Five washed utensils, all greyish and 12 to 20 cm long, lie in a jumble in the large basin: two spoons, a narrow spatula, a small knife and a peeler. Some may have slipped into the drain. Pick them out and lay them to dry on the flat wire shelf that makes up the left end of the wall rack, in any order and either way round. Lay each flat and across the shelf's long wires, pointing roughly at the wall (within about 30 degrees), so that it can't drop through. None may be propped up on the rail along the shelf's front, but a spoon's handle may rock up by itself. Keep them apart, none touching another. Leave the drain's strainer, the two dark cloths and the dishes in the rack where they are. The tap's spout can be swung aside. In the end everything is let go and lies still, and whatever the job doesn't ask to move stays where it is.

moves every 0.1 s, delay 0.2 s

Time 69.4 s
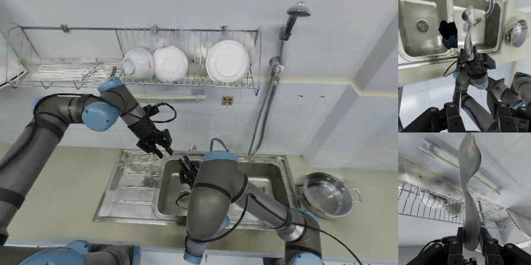C548 R481678377447456572427566486028 L470655363549585479586450497044

L505510511499497496500
L511522524497493492500
L514530533497491489500
L517538541496488487507
L517538542497488486507
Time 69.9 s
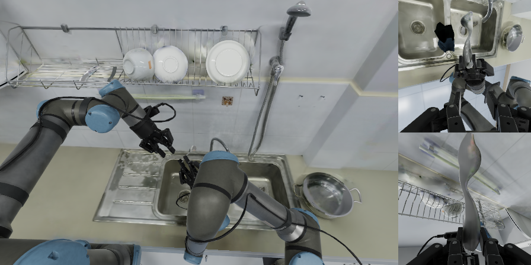C548 R481678376447456572427567486028 L471658367553582480584446501044

L518539542496488486508
L518539542496488486500
L518539541496488486505
L517539542496488486500
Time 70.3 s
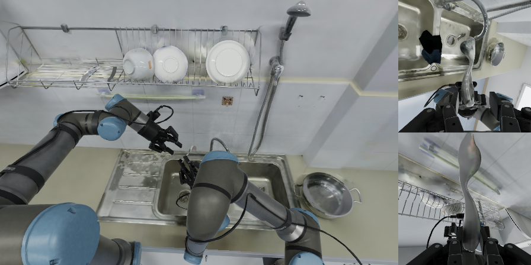C548 R481678376447456572427567486028 L478674384571569487570431517052

L518536537496489487505
L519535533496490489500
L522527518498493493500
L524522507498496496500
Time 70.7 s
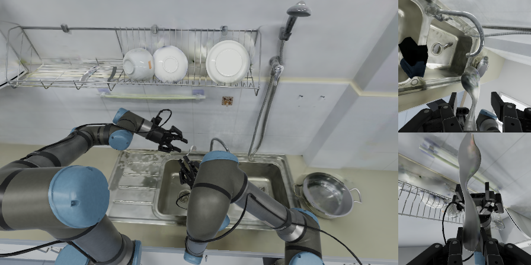C548 R481678376447456572427567486028 L483686397582556495556421527056

L523514496
L521512495
L514507495
L509505497
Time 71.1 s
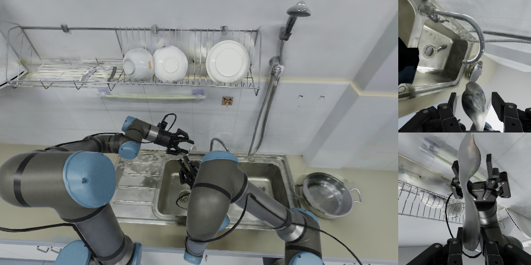C548 R481678376447456572427567486028 L492694402586551499548419533058

L503502498500500500460
L502502499500500500460
L500501500500500500460
L500500500500500500460
